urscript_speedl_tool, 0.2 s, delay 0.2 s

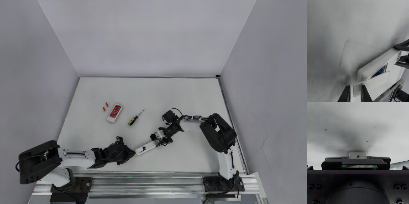R 19 947 343, -69 64 -34, 45 0 -89, 35. L -117 942 274, 60 74 30, 65 -68 34, 16. Camera 964, 0 83 56, 100 0 0

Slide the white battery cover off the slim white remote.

speedl(in_tool([0.000, 0.000, 0.000, 0.00, 0.00, 0.00]), a=5) # right
rq_move(255) # right
speedl(in_tool([-0.001, 0.000, -0.032, 0.39, 0.01, 0.00]), a=5) # left
rq_move(165) # left
